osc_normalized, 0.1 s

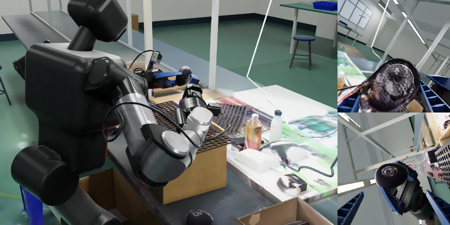R 341 -163 381, 68 72 10, -15 28 -95, 100. L 405 -90 396, 45 -87 23, -80 -27 54, 79. Camera -689 -1035 844, 68 63 -38, 68 -73 0

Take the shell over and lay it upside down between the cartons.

[0.000, 0.000, 0.000, 0.000, 0.000, 0.000, -1.00, -0.047, -0.046, -0.012, -0.051, 0.080, -0.052, 0.24]
